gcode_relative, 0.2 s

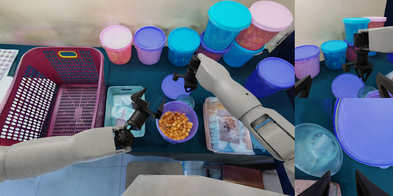R 588 -177 109, -17 3 -99, 97 -18 -17, 34. L 427 36 354, 85 -53 0, -53 -85 0, 90. Base. Head 0 66. Camera 166 61 896, 41 1 -91, 1 -100 0

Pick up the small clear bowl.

T1 G91 G1 X2.6 Y-8.3 Z-15.5 A-0.4 B-0.2 C-0.6 S35.1
T2 G91 G1 X0.0 Y0.0 Z0.0 A0.0 B0.0 C0.0 S89.9
